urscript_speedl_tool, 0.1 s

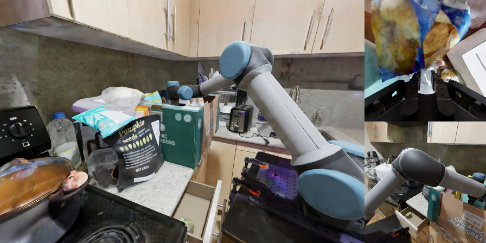R -50 349 931, 2 100 2, 84 -1 -54, 20. Camera 885, 0 31 95, 100 -1 0

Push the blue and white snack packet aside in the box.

speedl(in_tool([-0.049, 0.033, -0.092, -0.13, 0.11, 0.35]), a=5)
rq_move(189)
